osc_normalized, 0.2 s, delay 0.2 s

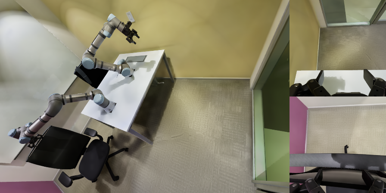R -534 -970 199, -14 -16 -98, -8 98 -15, 87. L 373 344 425, 49 2 -87, 1 -100 -1, 88. Camera 1159 -544 970, -56 37 -74, 82 38 -42

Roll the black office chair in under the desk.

[0.072, 0.011, -0.001, 0.017, -0.018, -0.013, -1.00, 0.000, 0.000, 0.000, 0.000, 0.000, 0.000, -1.00]
